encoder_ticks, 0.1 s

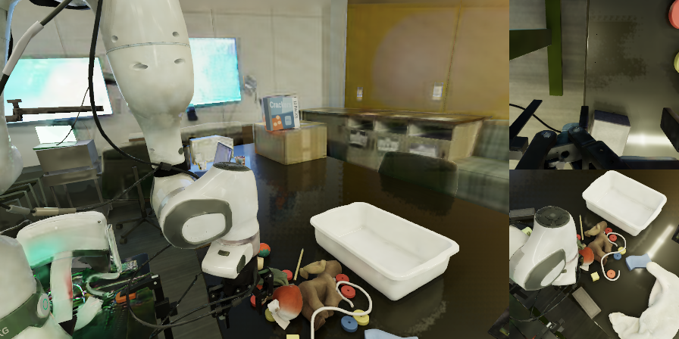R joints -6 22 1 -155 -10 175 94, 378 -18 83, -3 0 -100, 100 1 -3, 72. Camera 261 -432 555, 36 88 -30, 92 -40 -7
1983,2296,2058,286,1933,4038,3117,72

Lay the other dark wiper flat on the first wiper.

1920,2274,2051,266,1939,4055,3089,72
